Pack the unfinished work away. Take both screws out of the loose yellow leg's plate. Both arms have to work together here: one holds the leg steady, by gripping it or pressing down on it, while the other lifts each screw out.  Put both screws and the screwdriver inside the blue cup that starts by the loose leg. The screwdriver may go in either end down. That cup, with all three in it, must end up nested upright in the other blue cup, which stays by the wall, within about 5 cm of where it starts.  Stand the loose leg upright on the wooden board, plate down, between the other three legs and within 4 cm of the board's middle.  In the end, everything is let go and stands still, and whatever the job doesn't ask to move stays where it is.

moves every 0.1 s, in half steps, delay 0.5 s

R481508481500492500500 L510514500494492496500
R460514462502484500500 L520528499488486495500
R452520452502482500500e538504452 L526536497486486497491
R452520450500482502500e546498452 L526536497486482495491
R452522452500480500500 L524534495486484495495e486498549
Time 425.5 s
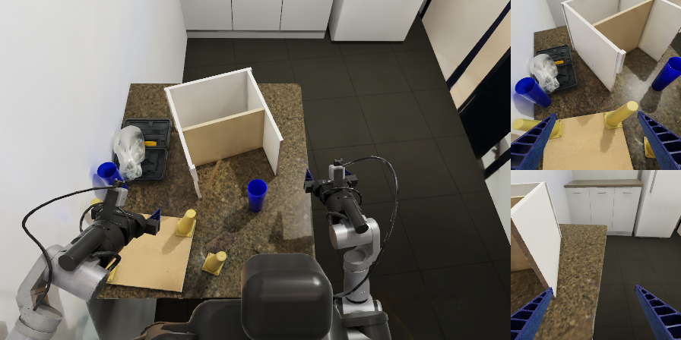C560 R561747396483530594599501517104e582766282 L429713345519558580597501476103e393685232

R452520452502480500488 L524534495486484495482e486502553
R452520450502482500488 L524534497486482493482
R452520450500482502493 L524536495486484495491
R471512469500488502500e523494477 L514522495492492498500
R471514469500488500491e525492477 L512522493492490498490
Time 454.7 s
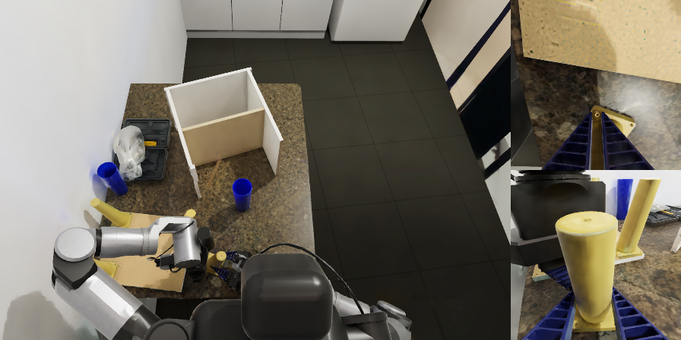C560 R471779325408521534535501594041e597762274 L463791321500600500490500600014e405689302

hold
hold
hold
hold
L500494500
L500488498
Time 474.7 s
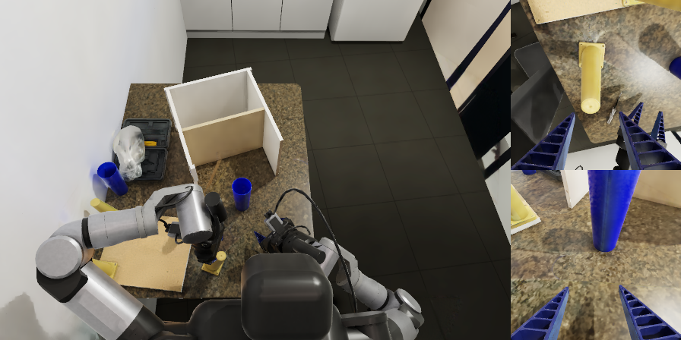C560 R511777354442557558568496573063e603755284 L478749324508600502524496597057e410672300

R519492467489492484495
R519492469491492486500 L500502498500504504500
R526500451483490481500 L502502496500504506500
R519494469489492484500
R513494475491492488500e510456536 L500500500500504502500
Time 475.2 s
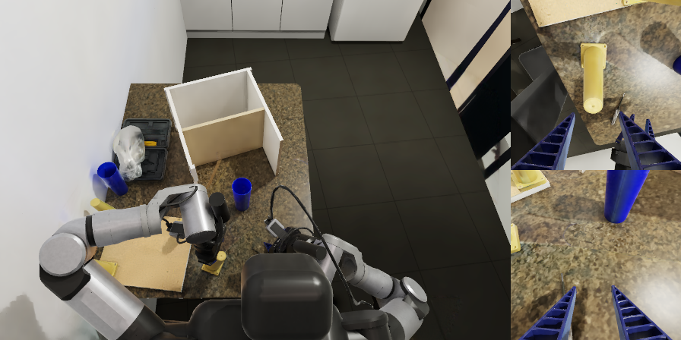C560 R519779341450576541561497579041e606749291 L478749323505600501528498596057e412671301

R515498469489494486500e516446537 L500500498
R517498475493494486500 L500500498500504502500
R511498477494494490500
R505498486496496496500e511464518
R504498490498496496500e515456519 L500500500500502502500
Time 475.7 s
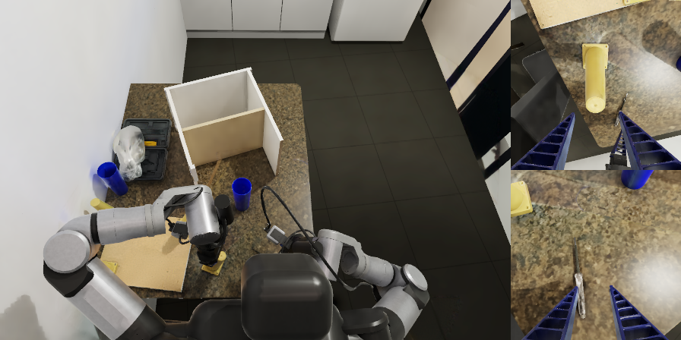C560 R524779331459587528555499583041e606743299 L479749322502600501531499595057e414671302

R508498490498496494500
R501498488496496496500
R504498490496496496500 L500500500500502502500
R502498492e507464516
R502498492498498496500e509458516
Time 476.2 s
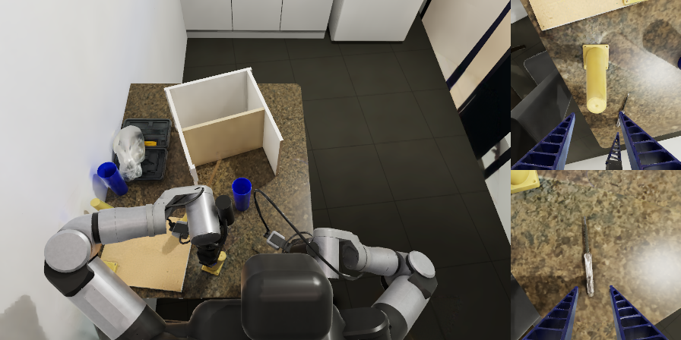C560 R528780326466592522553499585041e608734305 L479750322501600500532499595057e414671302

R506498490498496494500
R502496494
R500496498
R498498498e502486504
R498498498e502486504
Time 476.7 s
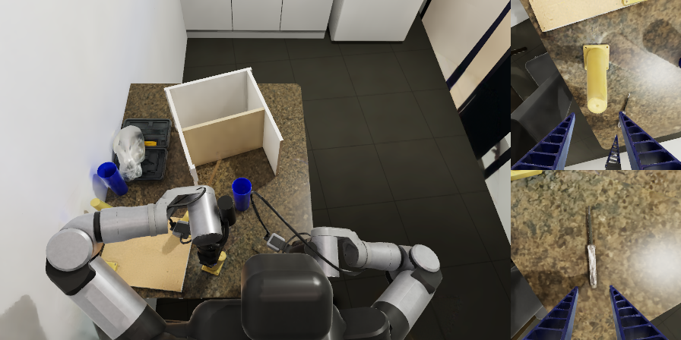C560 R529780324470594518551500586041e609728307 L479750322501600500533500594057e415670303

R498496498
hold
hold
hold
hold
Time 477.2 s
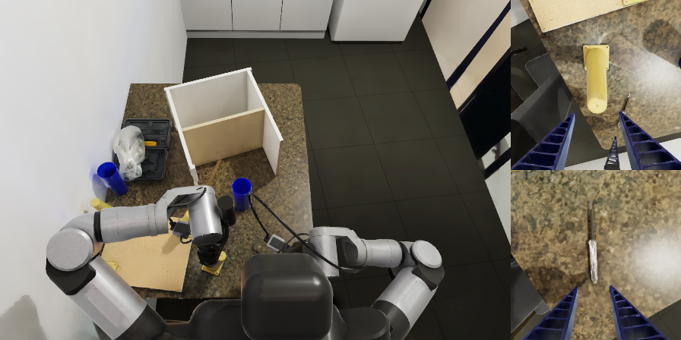C560 R530780323471594517550500587041e609725309 L479750322500600500533500594057e415670303

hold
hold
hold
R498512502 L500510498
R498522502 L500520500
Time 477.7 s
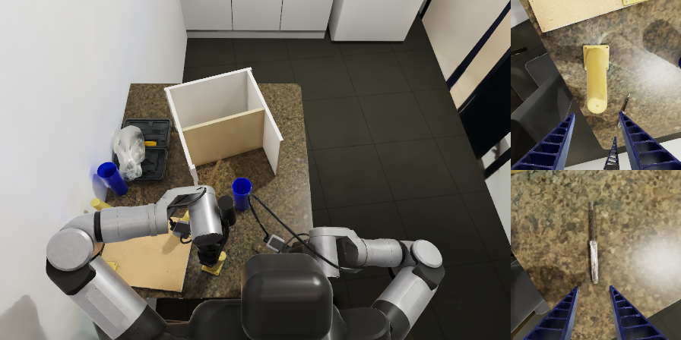C560 R530780323470594517550500587041e609725309 L479750322500600500533500594057e415670303

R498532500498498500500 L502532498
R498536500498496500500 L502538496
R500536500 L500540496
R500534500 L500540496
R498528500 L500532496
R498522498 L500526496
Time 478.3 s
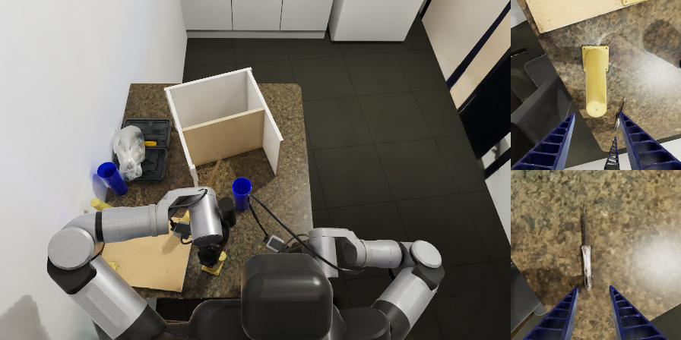C560 R529783323470594517549500587041e610726308 L479753322500600501533499594057e415672304

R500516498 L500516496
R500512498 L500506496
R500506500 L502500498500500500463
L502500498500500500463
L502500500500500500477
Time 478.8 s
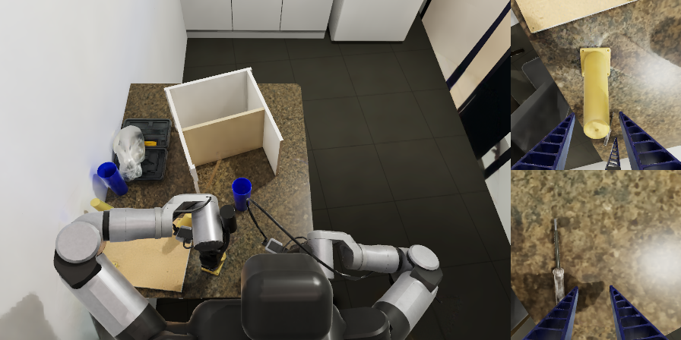C560 R529791324470594516548500588041e610729306 L479762322500600501533499594057e415674306

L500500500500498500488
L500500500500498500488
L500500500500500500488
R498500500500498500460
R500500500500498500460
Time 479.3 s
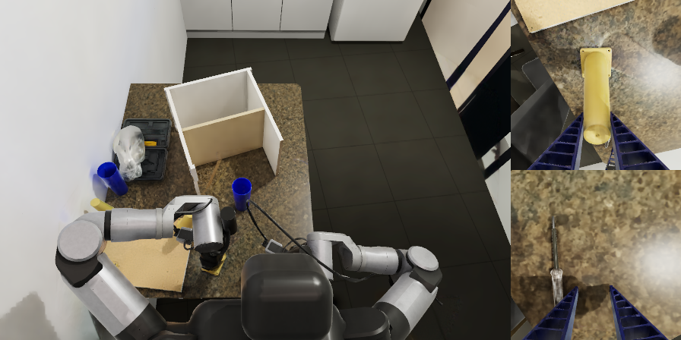C560 R529792324470594516548500588041e610730305 L479763322500600500533500594032e415675306

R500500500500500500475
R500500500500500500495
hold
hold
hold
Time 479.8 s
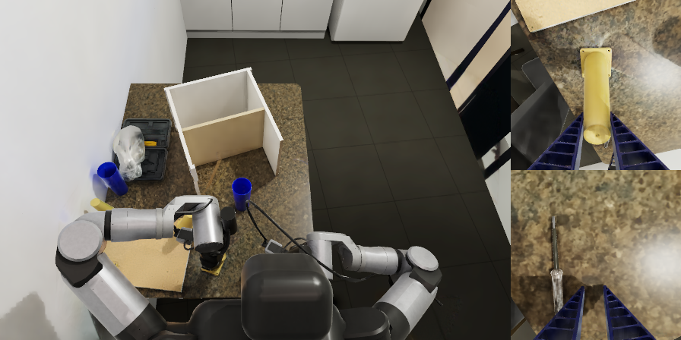C560 R529792324470594516548500588006e610730305 L479763322500600500533500594032e415675306

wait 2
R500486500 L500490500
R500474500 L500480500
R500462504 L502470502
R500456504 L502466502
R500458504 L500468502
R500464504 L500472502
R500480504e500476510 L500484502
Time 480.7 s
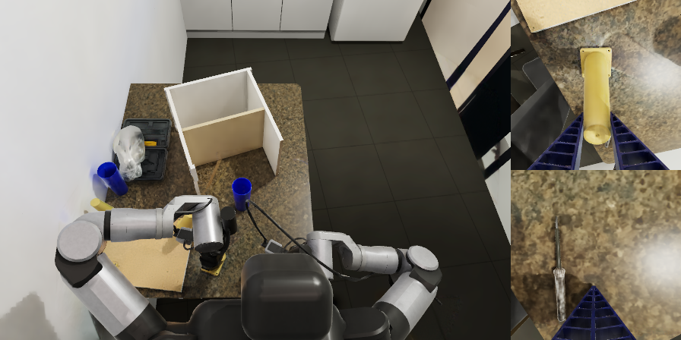C560 R529790323470594515548501588000e610729306 L479761321500600500533500594032e415674306

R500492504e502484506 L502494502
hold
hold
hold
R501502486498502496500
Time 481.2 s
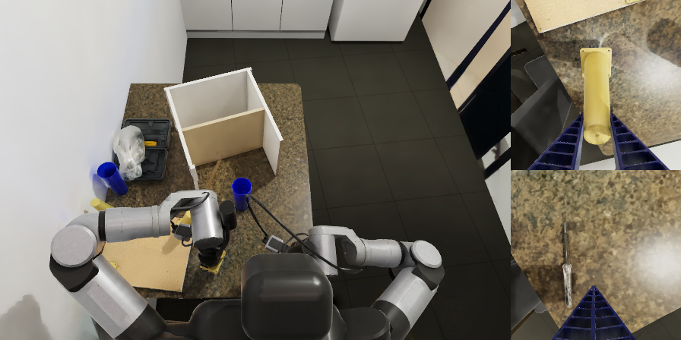C560 R529781324470594516548500588000e609725309 L479754322500600501533500594032e415672304

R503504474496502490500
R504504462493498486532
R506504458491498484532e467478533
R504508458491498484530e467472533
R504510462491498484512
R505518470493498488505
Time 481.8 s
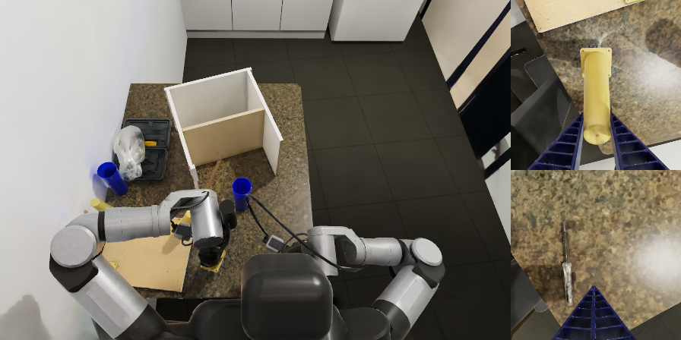C560 R530781321474595515549500587000e607723311 L479754322500600500533500594032e415672304

R503526482498500492500e485488513
R502530490e496484508
R502530500
R502528500
R502526498
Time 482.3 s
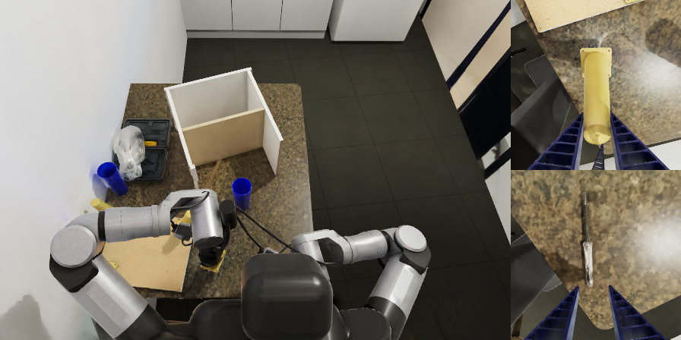C560 R531783312486599508548500588039e600721317 L479754322500600500533500594032e415672304

R500518498e502492502
R498512498e500486504
R500504502
hold
R500500502500500500460
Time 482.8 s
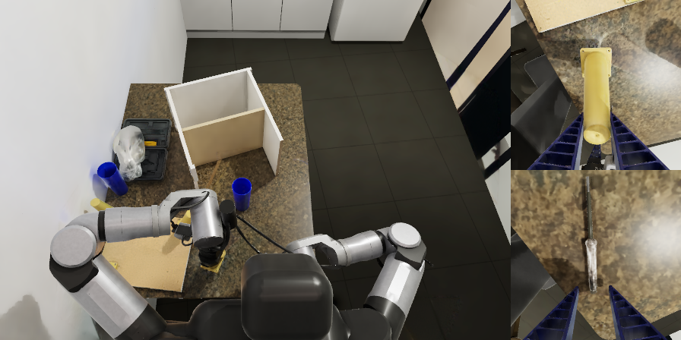C560 R532791310488599507549499587040e599720318 L479754322500600500533500594032e415672304

R500500500500500500460
R500500500500500500476
R500500500500500500491
R500500500500500500491
R500500500500500500491
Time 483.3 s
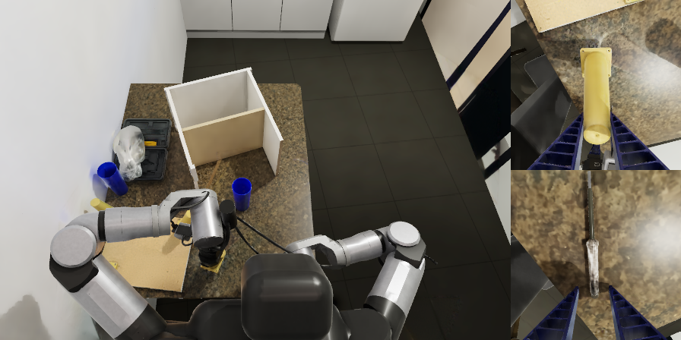C560 R532793310488599507548500588025e599719319 L479754322500600500533500594032e415672304

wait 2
R500488500
R500474500
R500462504
R498456504
R498460502
R498464502e500460506
R500480502e502468504
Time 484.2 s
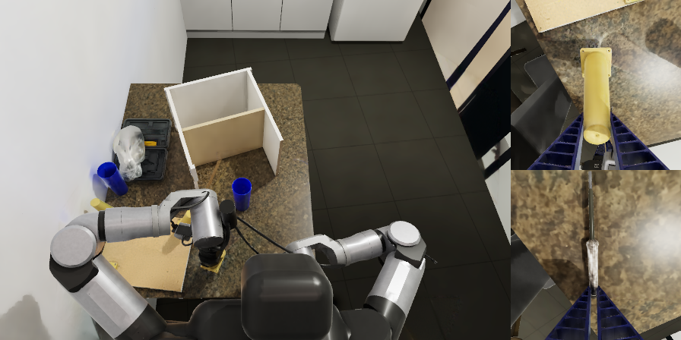C560 R532790309488599506548500587010e599717319 L479754322500600500533500594032e415672304

R500494504
hold
hold
hold
R496492506494506502491 L472496503500506502490
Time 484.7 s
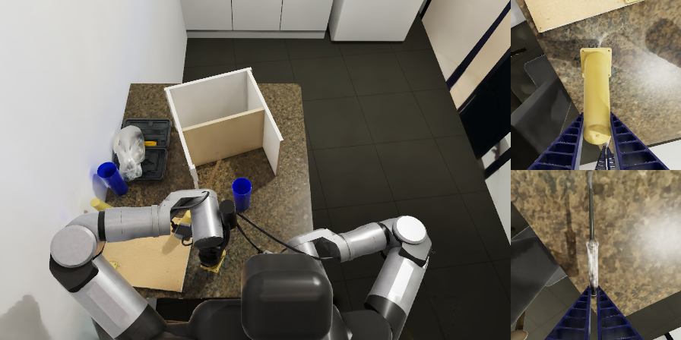C560 R532782310488599506549500587010e598711321 L479754322500600500533500594032e415672304

R495482514488514505491 L446492508500514502490
R491476524488520505491 L434492509498516502490
R491478524486520505491 L432494509498516502490
R491478524488518505491 L438494509500514500490
R491480524488520505491 L436496509500514500490
R489478523486520505491 L430498511500516500490
R489478524486520505491 L428500511500516500490
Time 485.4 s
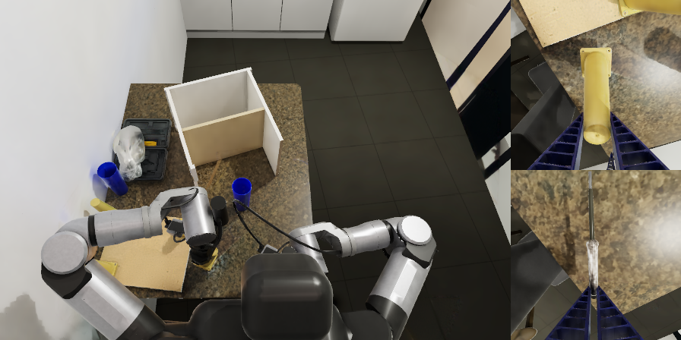C560 R531779312487599500556507583010e600709320 L470752323498600500542500591032e410673299

R493486518492512504491 L456502506500508500490
R493488516492512504491 L456502506500508500490
R487484517486518505491 L438502509500516500490
R485482523484520505491 L426502509500516500490
R491488514492512502491 L456502506500508500490
